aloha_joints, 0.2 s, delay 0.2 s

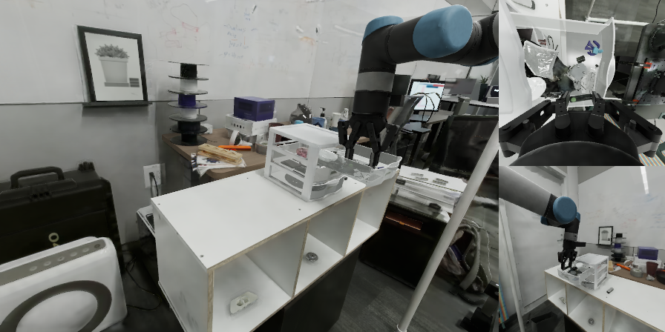R joints -199 -79 100 -101 -87 67, 524 -27 461, -15 11 -98, -99 -7 15, 46. Camera 266 533 653, 71 -59 -39, -61 -79 8
[-3.479, -1.370, 1.747, -1.766, -1.517, 1.165, 0.54]

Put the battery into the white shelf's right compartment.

[-3.611, -1.526, 1.739, -1.757, -1.490, 0.895, 0.07]
